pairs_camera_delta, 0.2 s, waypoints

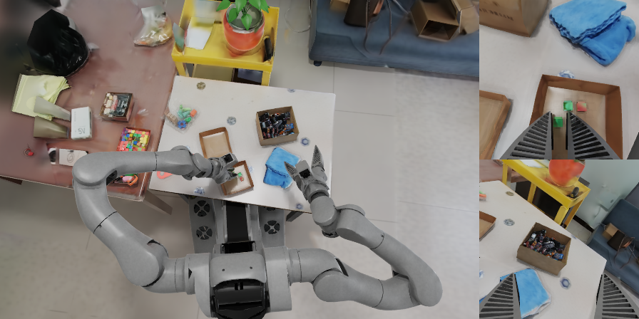R 234 -12 1140, -6 -56 83, 85 -47 -26, 119. L -28 58 1336, 38 10 92, 46 84 -29, 20. Camera 1329, -1 -31 -95

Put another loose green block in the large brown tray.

R: grip=+1 | L: position x=+0 y=-4 z=-11 rotation rx=+0.2 ry=+0.1 rz=+0.1 grip=+2
